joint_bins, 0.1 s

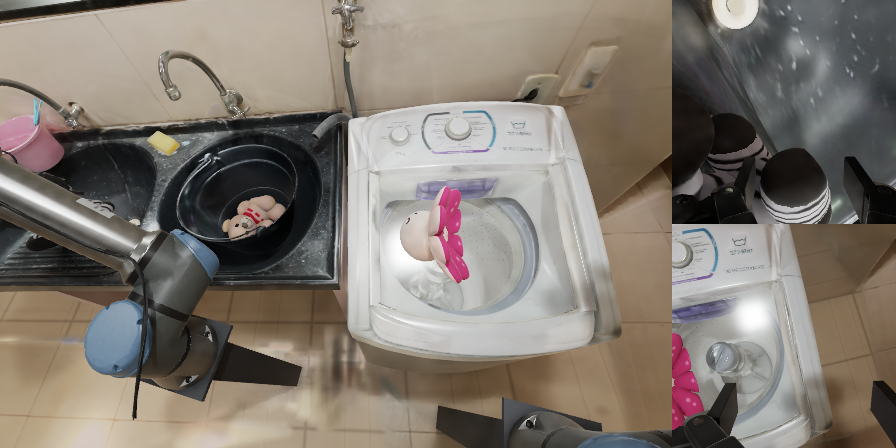R joints -73 -55 -112 -78 83 14, 374 -435 413, 45 0 -89, 1 -100 0, 87. L joints -7 -137 -72 -93 68 15, 308 940 10, 31 -55 -78, 88 -15 45, 60. Camera 30 -65 716, 44 23 -87, 25 -96 -12

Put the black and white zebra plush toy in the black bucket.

128 128 128 128 128 128 254 128 128 128 128 128 128 176
